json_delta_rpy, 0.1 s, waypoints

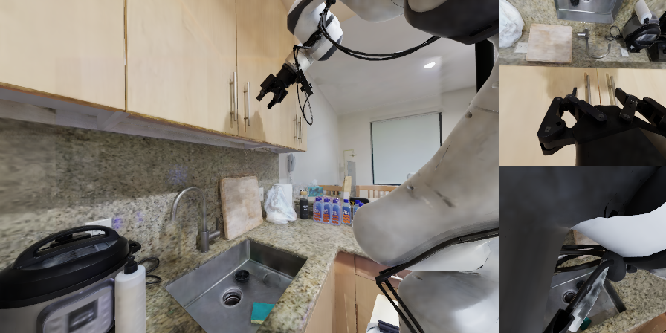R 468 -121 866, 76 15 -63, -18 98 2, 88. Camera 39 401 590, 70 -71 1, -71 -70 -2

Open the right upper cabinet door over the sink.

{"arm": {"position": {"x": 7.3, "y": -5.5, "z": 8.3}, "rotation": {"roll": -0.7, "pitch": -1.2, "yaw": 0.7}}}
